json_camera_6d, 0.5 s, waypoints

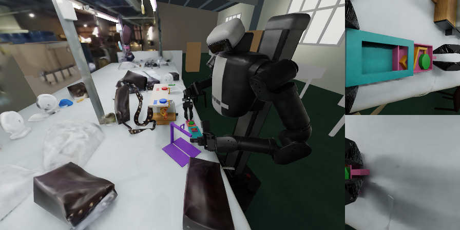R 148 46 1168, 9 100 3, 99 -9 12, 18. L 186 174 970, -11 7 99, 99 -9 12, 79. Camera 662, -1 -86 -52
{"right": {"position": [0.148, 0.046, 1.168], "rotation": [-0.126, -0.017, 0.992, 0.988, -0.090, 0.124], "gripper": 0.018}, "left": {"position": [0.186, 0.174, 0.970], "rotation": [-0.093, -0.994, 0.063, 0.989, -0.085, 0.119], "gripper": 0.079}}

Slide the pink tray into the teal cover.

{"right": {"position": [0.154, 0.059, 1.142], "rotation": [-0.132, -0.014, 0.991, 0.987, -0.092, 0.131], "gripper": 0.018}, "left": {"position": [0.186, 0.175, 0.970], "rotation": [-0.093, -0.994, 0.063, 0.989, -0.085, 0.119], "gripper": 0.070}}
